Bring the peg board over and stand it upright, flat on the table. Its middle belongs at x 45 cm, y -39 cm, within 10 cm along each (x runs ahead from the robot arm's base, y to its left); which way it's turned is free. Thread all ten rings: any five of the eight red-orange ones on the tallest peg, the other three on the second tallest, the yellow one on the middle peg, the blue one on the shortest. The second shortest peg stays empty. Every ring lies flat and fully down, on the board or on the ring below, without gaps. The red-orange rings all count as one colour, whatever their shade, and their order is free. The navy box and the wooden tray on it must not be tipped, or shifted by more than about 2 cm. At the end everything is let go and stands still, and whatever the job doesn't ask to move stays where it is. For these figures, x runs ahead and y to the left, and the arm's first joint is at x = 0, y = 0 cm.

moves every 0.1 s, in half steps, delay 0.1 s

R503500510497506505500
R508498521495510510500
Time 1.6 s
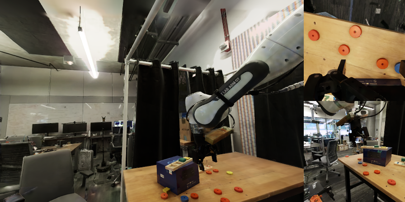C491 R568556402518597515413523457083e618452298

R516496547492524517500
R526494574491534519500
R529494594492542521500
R530496602491546519500
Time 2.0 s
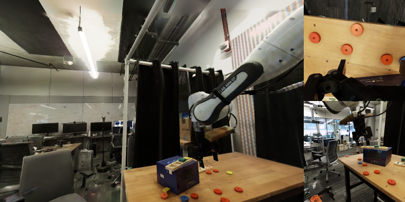C491 R571555408513599511407516466083e617452301

R518498584494538516500
R516498583494538516500
R516498585494540516500
R515496573496536514500
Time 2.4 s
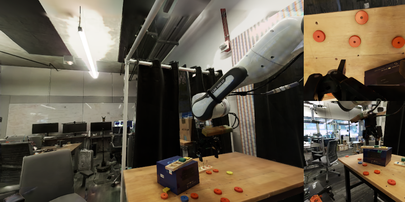C491 R576554421506600506401507486083e615450311

R520496582497538511500
R523496585496542509500
R517496572498536509500
R521498579497538505500
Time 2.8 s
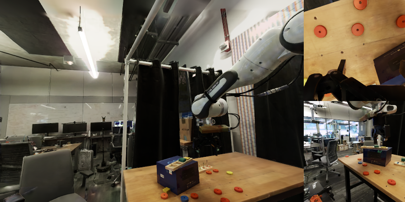C491 R579554432502600505400502504083e613451320

R522498583497542503500
R519498572497536503500
R518508576494538502500
R517516580492542502500
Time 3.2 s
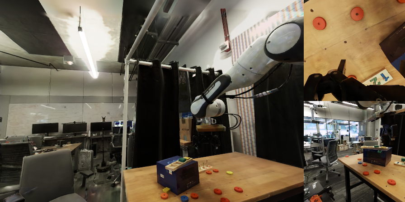C491 R582553443501600506402500521083e611452329

R513516567494536502500
R511526574494538500500
R508534577492542500500
R507530567494536500500
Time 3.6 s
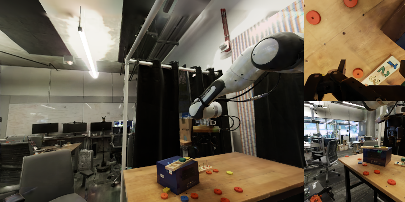C491 R584556452501600505407499537083e610454337

R509534574494538500500
R509536581494542502500
R509528568494536502500
R509532574494538502500
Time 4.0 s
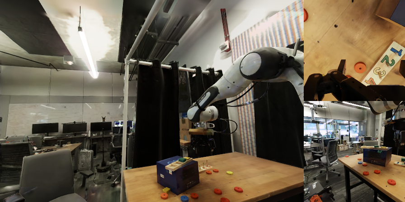C491 R585561462501600504415499553083e608458348

R508536579494542502500
R505530567494536502500
R505534574492538502500
R505534574492538502500
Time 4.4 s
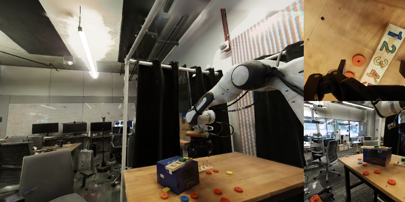C491 R586565472501600503426499567083e606463358

R506530569494536502500
R504528563494534502500
R503526553494530502500
R503522545494526502500
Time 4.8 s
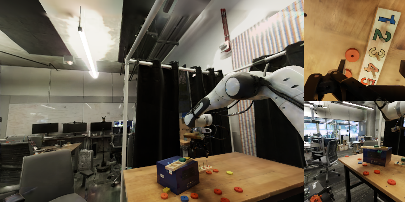C491 R587570482501600502437499578083e605470366

R502516537494522502500
R503514530496518501500
R501510525496516501500
R502510520496514501500
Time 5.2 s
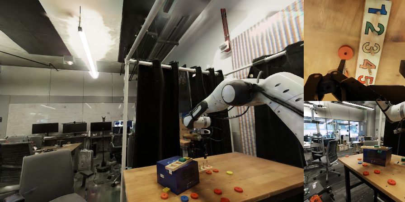C491 R587572488501600502445499583083e604475371

R501508516494514502500
R503510516494514502500
R502510514494512502500
R503508510496510501500
